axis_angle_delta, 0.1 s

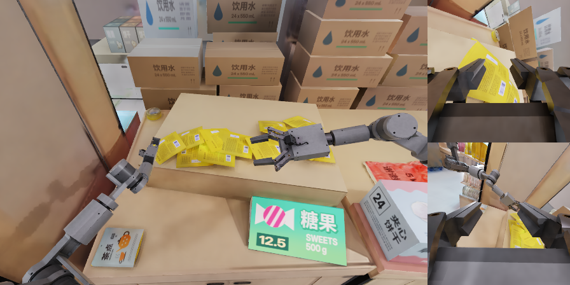R 555 -129 482, 7 95 -30, 93 5 36, 63. L 812 274 266, 92 10 -37, 39 -30 87, 44. Base. Camera 103 -1 934, 74 0 -67, 0 -100 0

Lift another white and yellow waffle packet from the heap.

right position: 0.0 0.0 0.0; rotation: 0.17 0.33 -0.93 0.1; gripper: 6.4
left position: 2.0 -6.3 2.3; rotation: -0.97 0.19 0.11 14.1; gripper: 4.5
base: 0.0 0.0 0.0
